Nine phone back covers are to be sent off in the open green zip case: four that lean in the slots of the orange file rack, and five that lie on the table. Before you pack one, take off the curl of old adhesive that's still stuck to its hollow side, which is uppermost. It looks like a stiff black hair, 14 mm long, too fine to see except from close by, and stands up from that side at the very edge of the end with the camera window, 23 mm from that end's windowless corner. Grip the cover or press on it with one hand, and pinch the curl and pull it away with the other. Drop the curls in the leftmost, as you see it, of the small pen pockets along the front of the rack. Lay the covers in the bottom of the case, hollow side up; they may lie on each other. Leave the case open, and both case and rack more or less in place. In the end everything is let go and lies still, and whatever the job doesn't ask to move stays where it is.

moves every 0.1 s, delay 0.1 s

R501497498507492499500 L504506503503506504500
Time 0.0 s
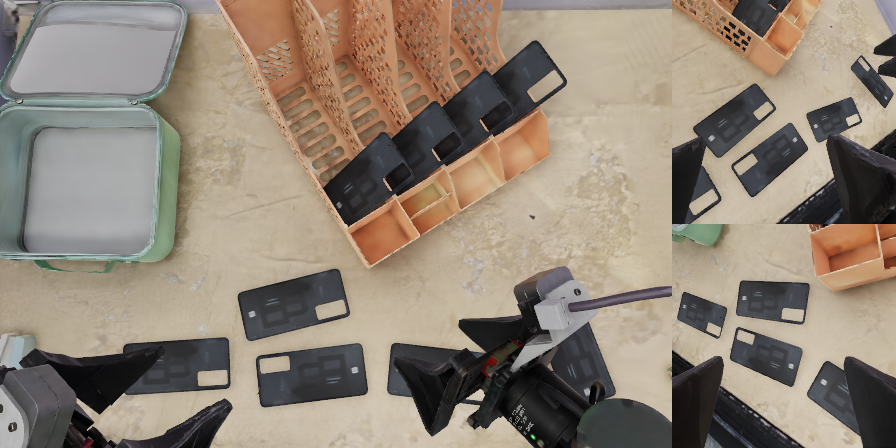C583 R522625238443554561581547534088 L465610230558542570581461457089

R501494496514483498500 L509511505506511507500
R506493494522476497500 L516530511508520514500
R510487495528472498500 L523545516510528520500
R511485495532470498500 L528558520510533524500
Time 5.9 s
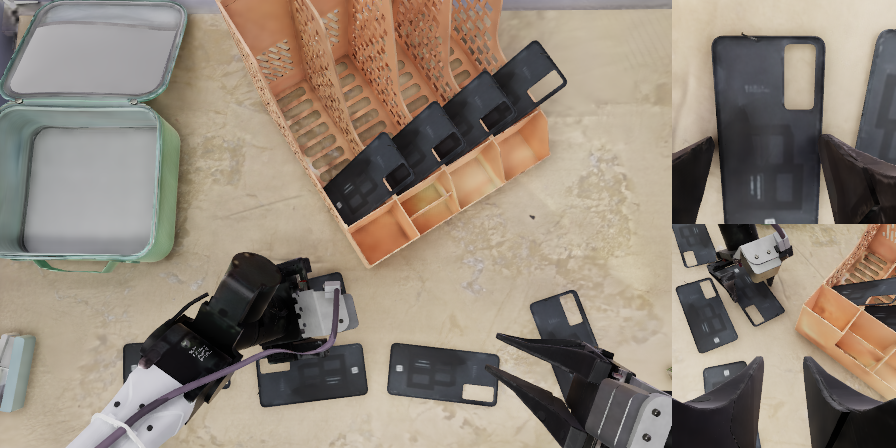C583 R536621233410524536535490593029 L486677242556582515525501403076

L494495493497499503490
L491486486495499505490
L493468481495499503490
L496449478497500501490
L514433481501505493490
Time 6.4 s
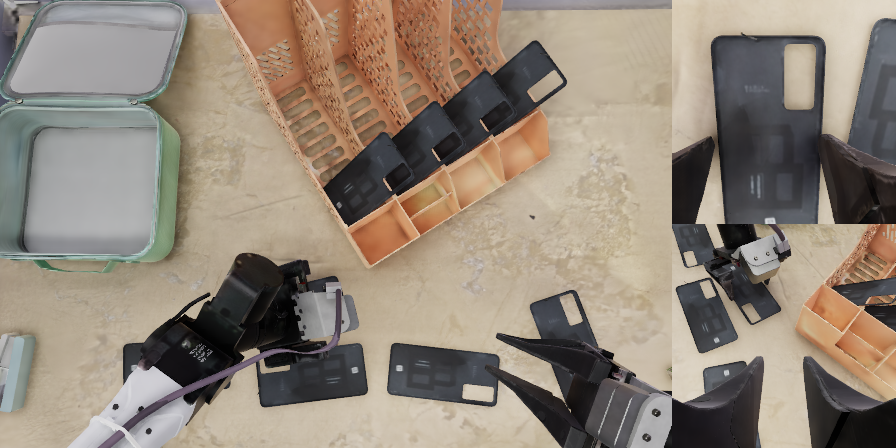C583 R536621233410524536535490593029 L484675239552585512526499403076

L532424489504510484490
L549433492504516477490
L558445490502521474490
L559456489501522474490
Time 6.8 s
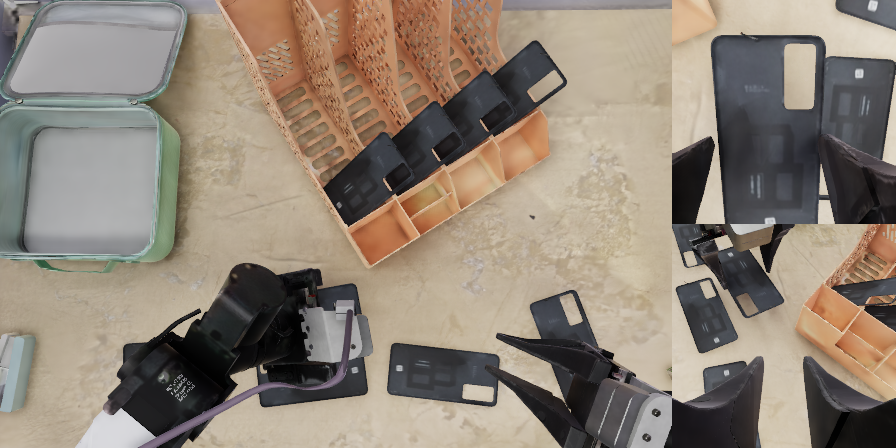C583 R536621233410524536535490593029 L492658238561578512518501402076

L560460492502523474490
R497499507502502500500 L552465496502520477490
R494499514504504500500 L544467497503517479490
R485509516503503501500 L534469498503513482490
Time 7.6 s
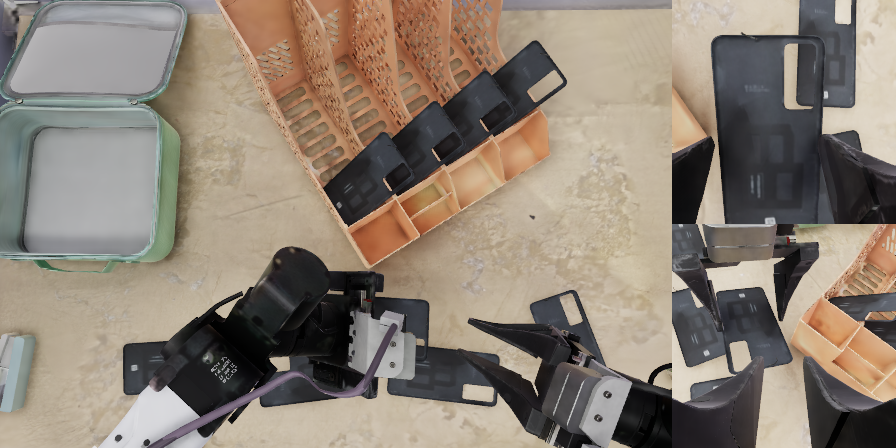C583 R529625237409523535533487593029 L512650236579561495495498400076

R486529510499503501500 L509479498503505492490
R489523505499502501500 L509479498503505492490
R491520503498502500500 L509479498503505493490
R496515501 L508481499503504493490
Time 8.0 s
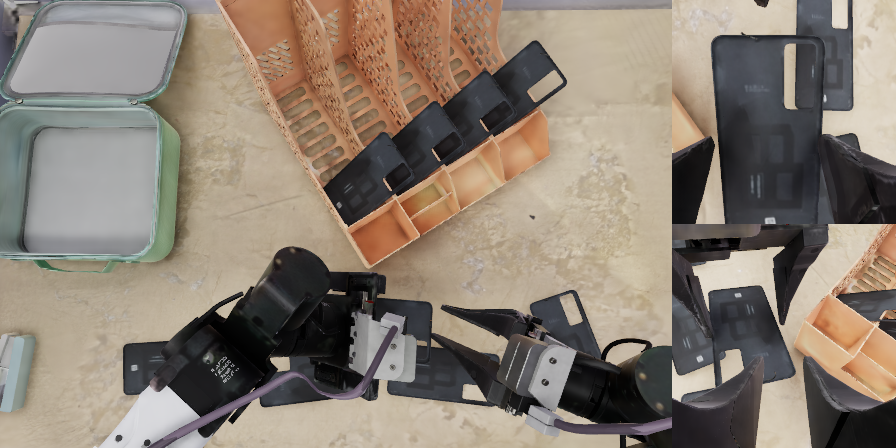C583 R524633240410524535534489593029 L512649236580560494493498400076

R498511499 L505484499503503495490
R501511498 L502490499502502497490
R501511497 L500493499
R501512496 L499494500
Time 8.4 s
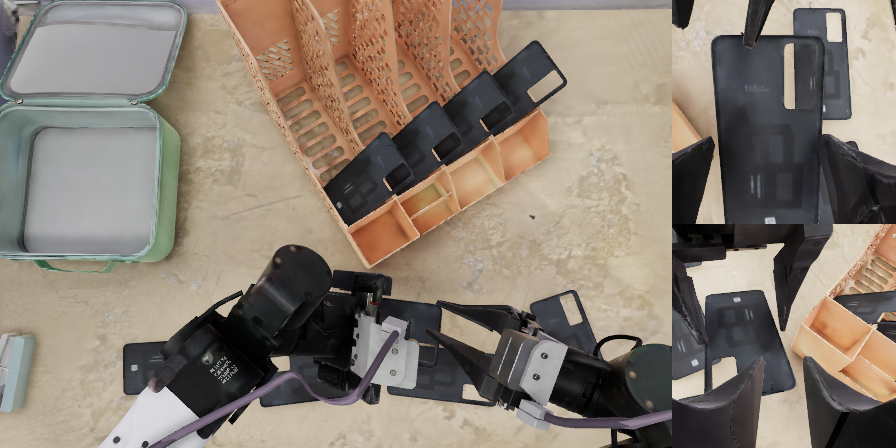C583 R523633241410523536535488593029 L514647236582556492490500400076

R501512495497500500500 L499495500
R501510496 L499497500
R500505498
L499502500
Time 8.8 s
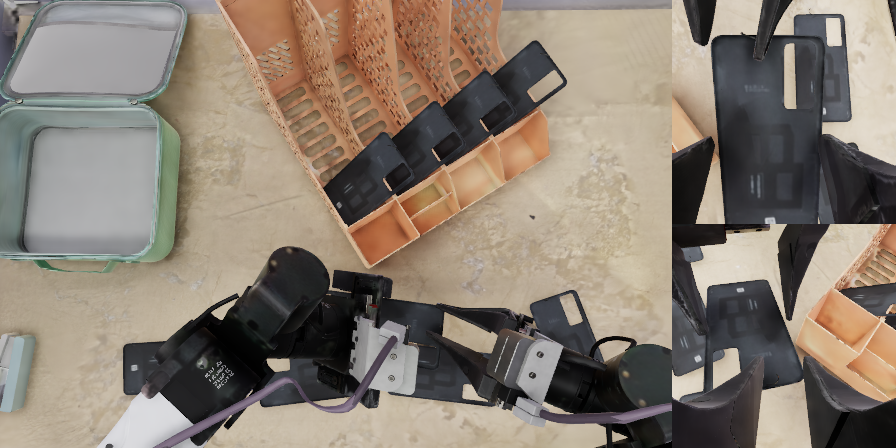C583 R524636240410524536535490593029 L514645236583555492490502401076

L499503499
L499503499
L499503500
L499503500
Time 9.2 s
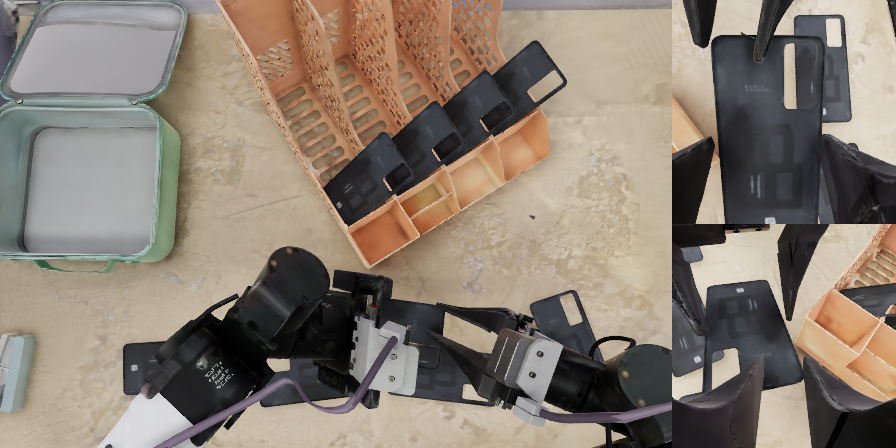C583 R524636241410524536535490593029 L515644236583555492490502401076

L499503500
L499503500
L499502500
L499502501
L499502501
L499502501
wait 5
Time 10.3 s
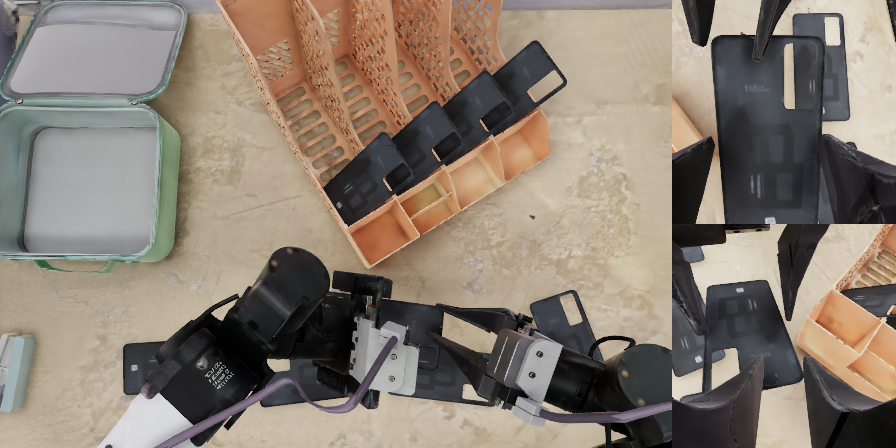C583 R524636240410524536535490593029 L514645235583555492490501401076

R500503498
R501505496500501500500
R501504496
R500500498
R500496500
R500496501
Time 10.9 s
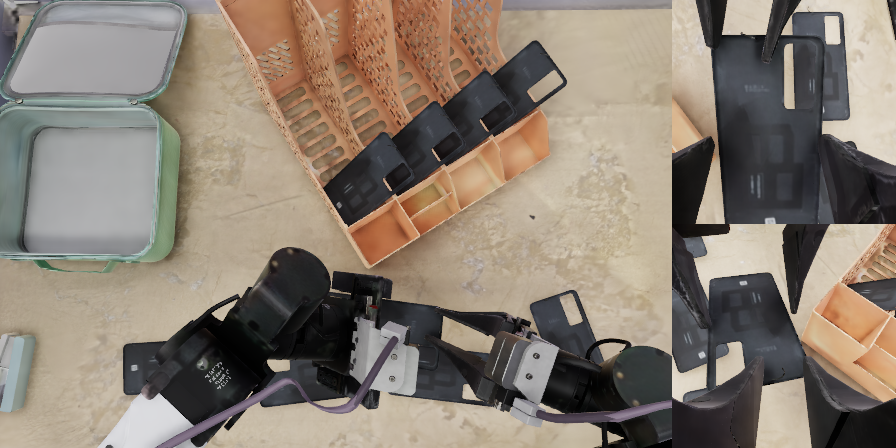C583 R524638239410525535534492593029 L514645235583556492490501401076

R500496501
R500496501
R500496501
R500497501
R501499502
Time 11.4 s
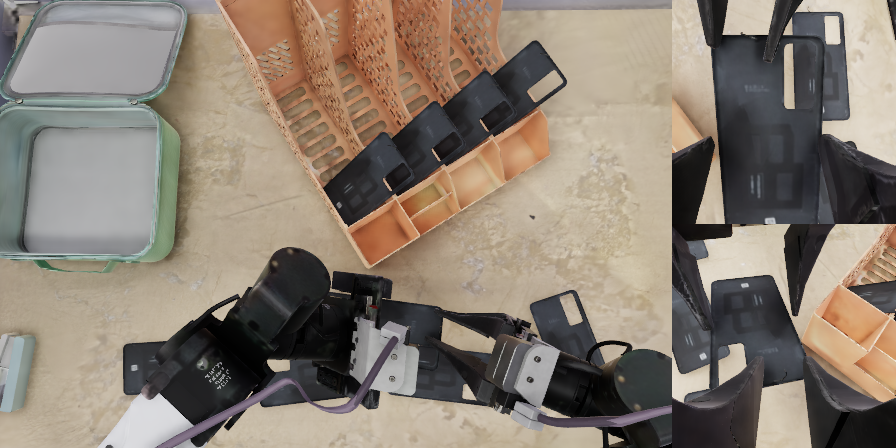C583 R524637239410524536534491593029 L514645235583556492490501401076

hold
hold
hold
hold
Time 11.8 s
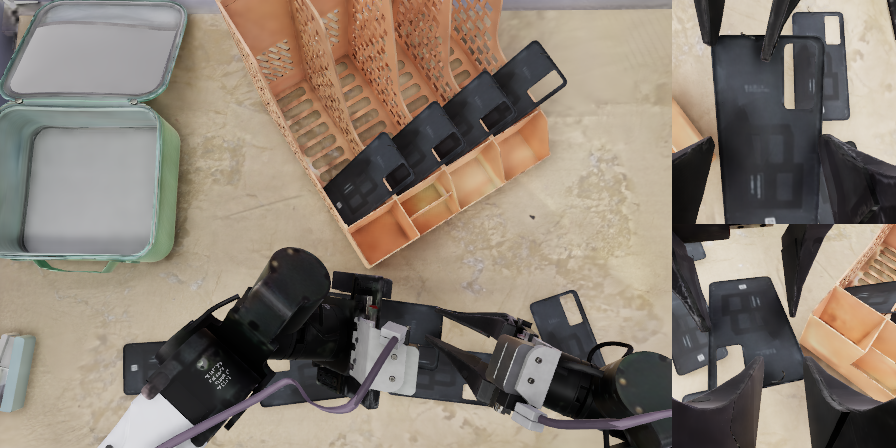C583 R524637239410524537535490593029 L514645235583556492490501401076

hold
R500501500500500500472
R500501500500500500472
R500501500500500500483
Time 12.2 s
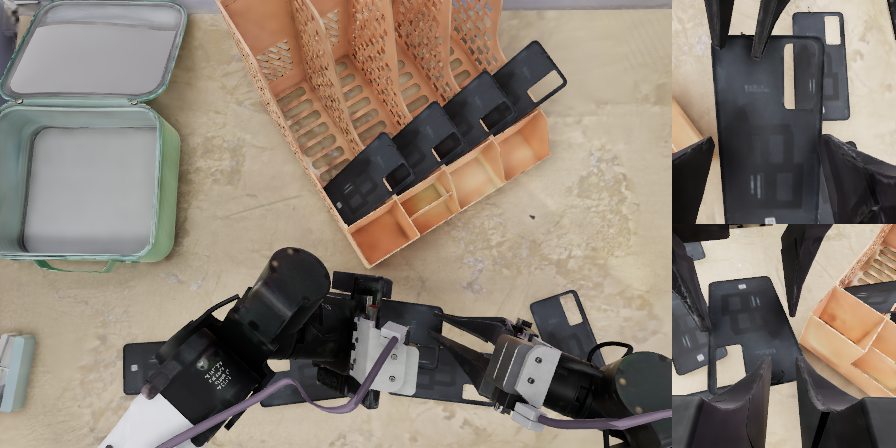C583 R524637239410524537535490593010 L514645235583556492490501401076

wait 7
R500499500
R499498500499501499500
R497493500
R495488500
R494483498498499500500
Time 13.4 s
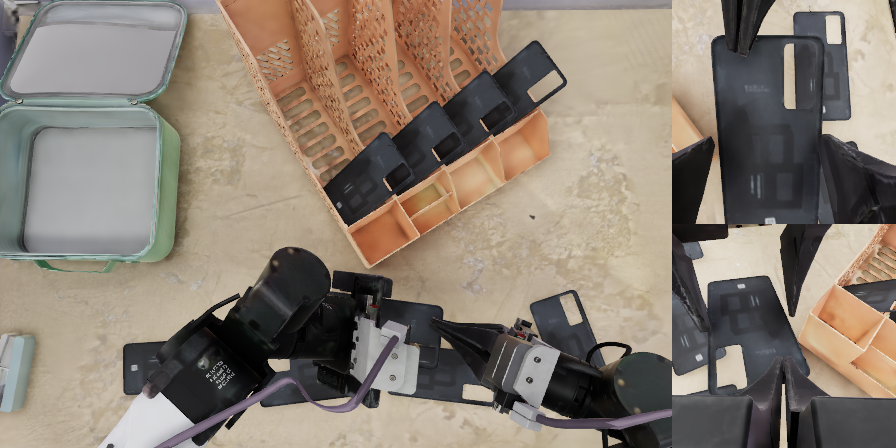C583 R524637239411525538536490593001 L514645235583556492490501401076

R493478495498497500500
R501474493499498500500 L498500499
R509472491 L496501499499500501490
R511478504499504497500 L478503503498499503490
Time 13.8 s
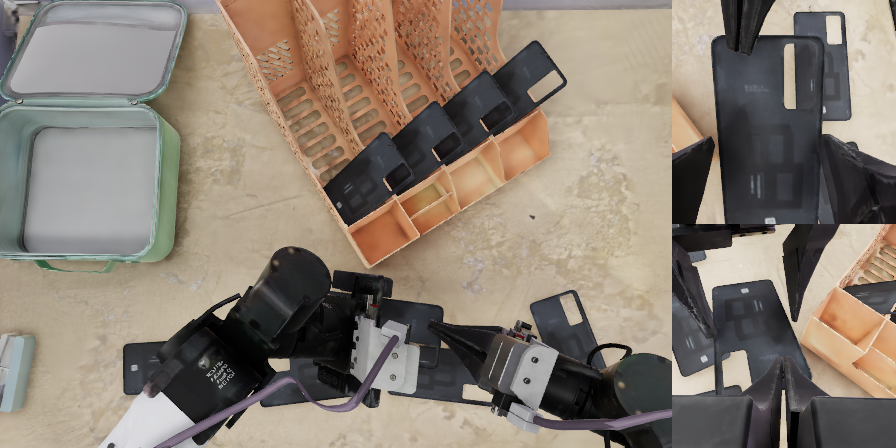C583 R523635238411526537536492593001 L514645236583556492490502401076

R509485517497509494500 L460505508498498506490
R496499533492511489500 L437505519497496508490
R487511543488513485500 L422503525497494510490
R479520549485514482500 L417498526498494509490
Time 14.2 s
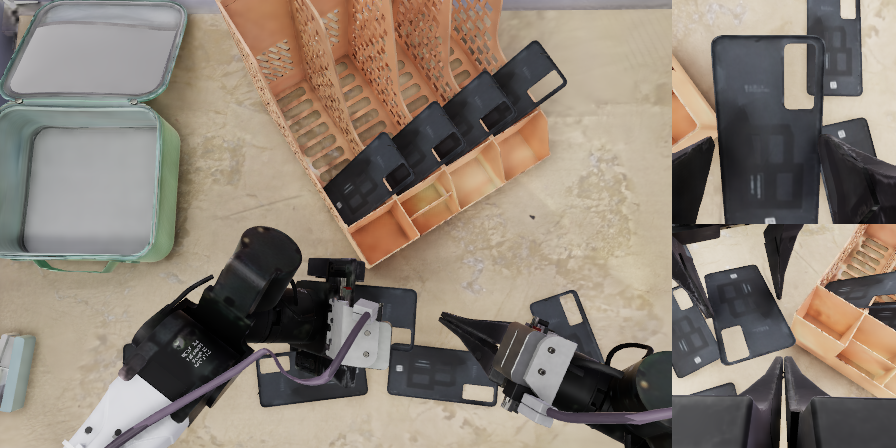C583 R524631243415532543543493590001 L504648241580560496495499400076

R478521550484516481500 L418492525499495509490
R480515551486517481500 L421490523499496508490
R479508552488516483500 L422492521498496508490
R481509548492513487500 L422498520495495509490
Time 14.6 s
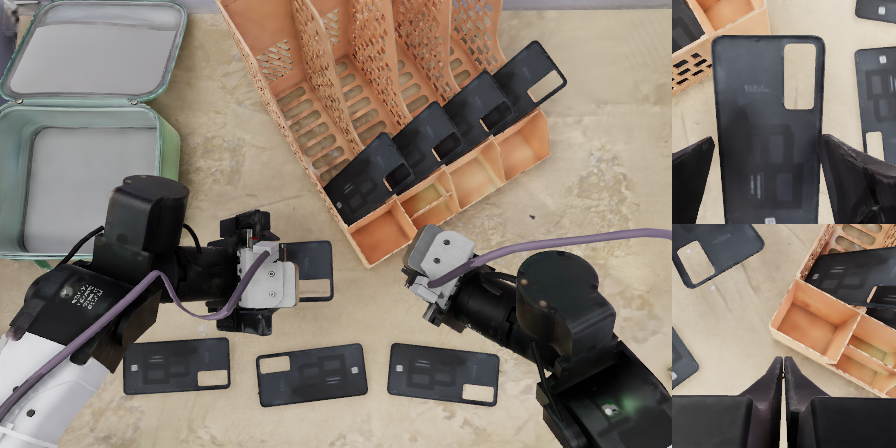C583 R515641258429555543552499586001 L478646255575566507507502400076

R483512540495511491500 L422504519493495509490
R490518526497507494500 L422506519492494509490
R493520517500504497500 L421504519492494510490
R496521511 L420503517492494511490
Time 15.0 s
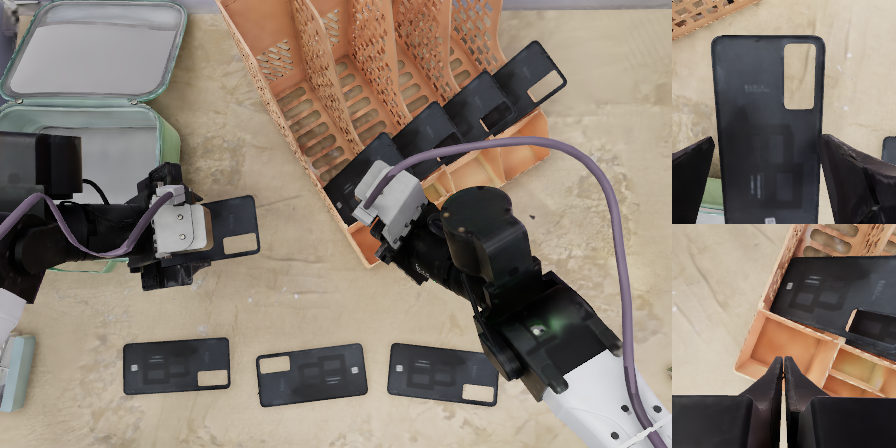C583 R511649269439566545559500581001 L455645268569571514517503402076

R496522510503501501500 L421503516492494511490
R498522506501501501500 L421503514491493510490
R498519504 L422503513490493510490
R498508504 L428507517493493509490
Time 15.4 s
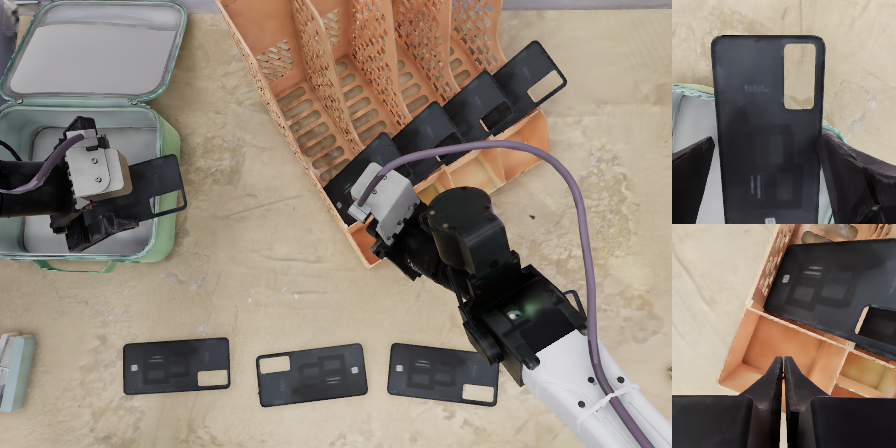C583 R511659270441568544560500580001 L427645282560577522528506404076

R498499505 L435511520496493508490
R497496505 L455529511496496506490
R498496504 L472544505497498504490
R498497503 L487557494495500502490
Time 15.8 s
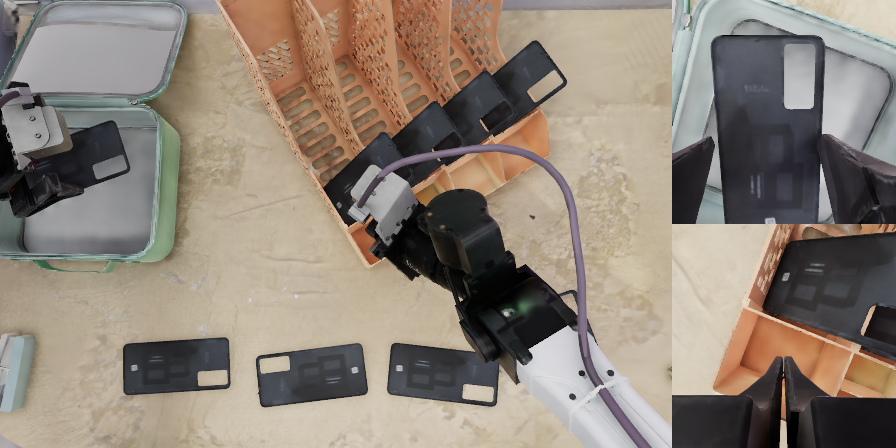C583 R510659270441567545560500580001 L411649291553580527534509406076

R499497503 L495564490494500501490
R499498502 L495559490495500501490
R499498502 L495551491495500501490
L495537492496500501490
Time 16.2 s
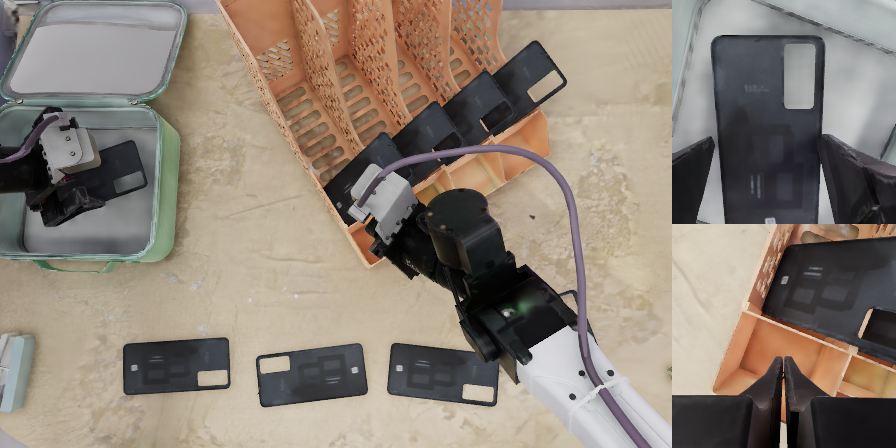C583 R510659271440566546560499580001 L410666289554581524534505406076

L496527491496500501490
L496518489496500501490
L497513488495500501490
L497510488495500500490
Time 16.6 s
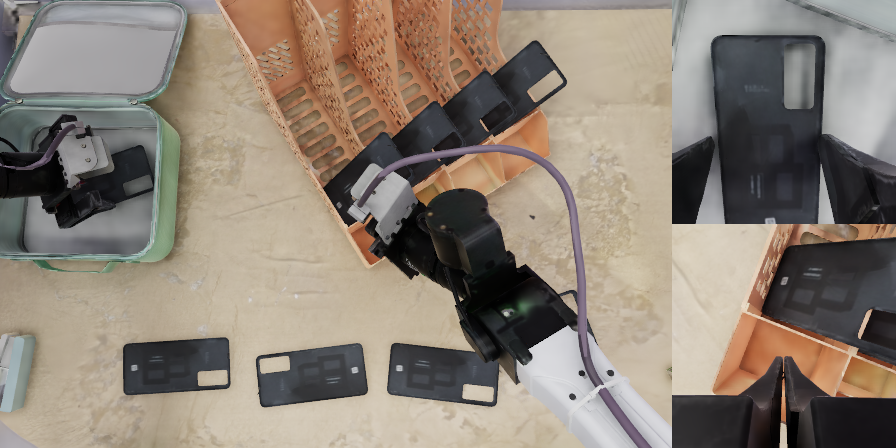C583 R510659271440566546560499580001 L410672290553581525534506406076

L497509487494500500490
L498509486494500500490
L498509486494500500490
L498508486494500500490
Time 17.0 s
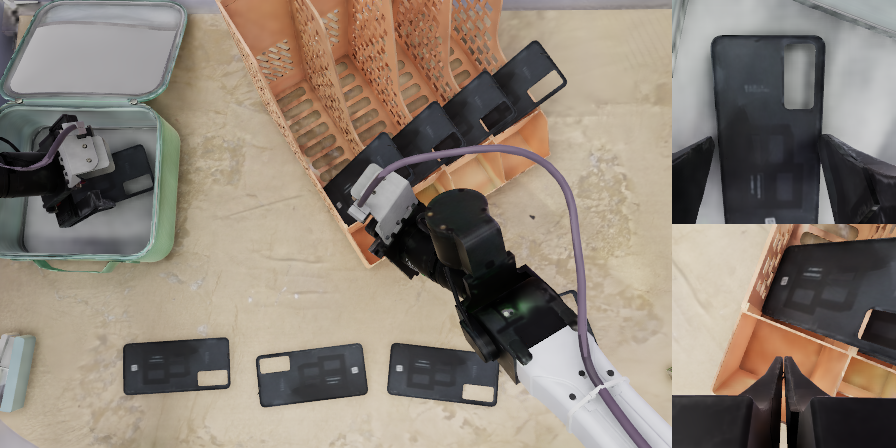C583 R510659271440566546560499580001 L410673290553581525534507406076

L498506488495500500490
L499503491496500500490
L500502494497500499490
L501500497
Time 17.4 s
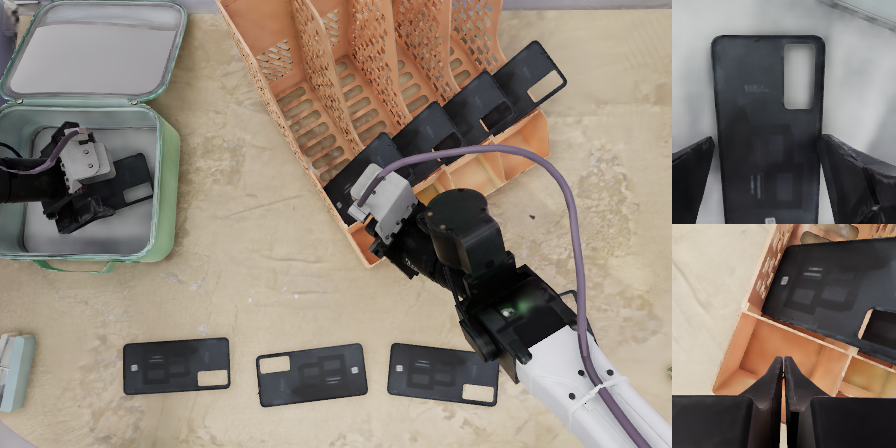C583 R510659271440566546560499580001 L409674287553582521534503406076

hold
L500498501
L500497503
L500497503
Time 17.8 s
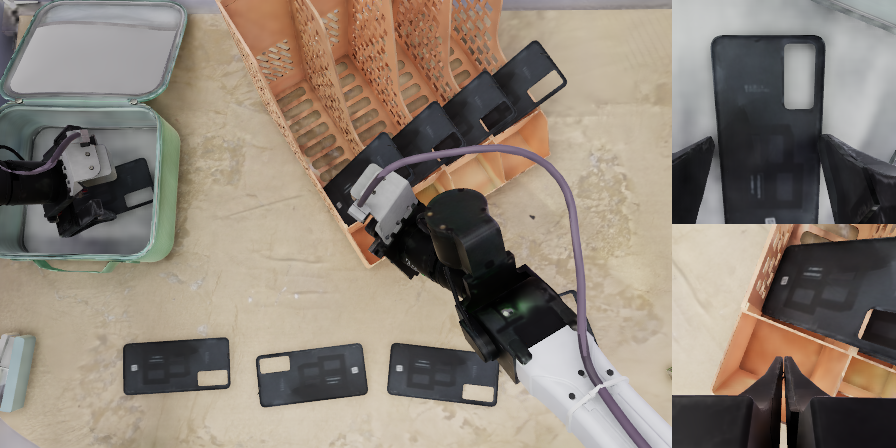C583 R510659271440566546560499580001 L409675286553582519534500406076

L500497503
L500497503
L500497503
L500497503
L500497503
L500497503
L500497503
L500498503
